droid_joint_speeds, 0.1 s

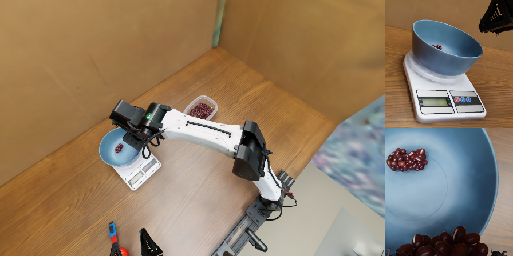R joints 26 124 117 -54 2 7, 491 -18 167, 46 18 -87, 33 -94 -2, 39. L joints -7 1 1 -4 14 -19, 232 177 181, 93 -36 -9, -31 -88 35, 89. Camera 152 25 766, 33 -33 -88, -68 -73 1

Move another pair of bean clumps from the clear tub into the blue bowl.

[0.13, 0.30, 0.28, 0.02, 0.09, 0.09, 0.60, 0.00, 0.00, 0.00, 0.00, 0.00, 0.00, 0.00]
